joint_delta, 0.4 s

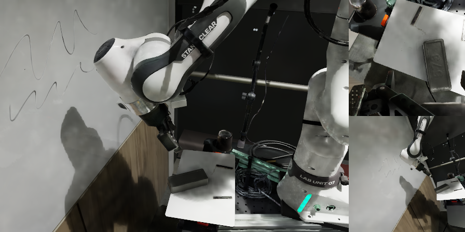R joints 4 4 9 -131 -14 107 -5, 392 37 218, -39 -31 -87, -44 89 -12, 88. Camera 228 593 683, 25 -80 -55, -96 -29 0

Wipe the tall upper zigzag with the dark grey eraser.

R528652522615507358466500
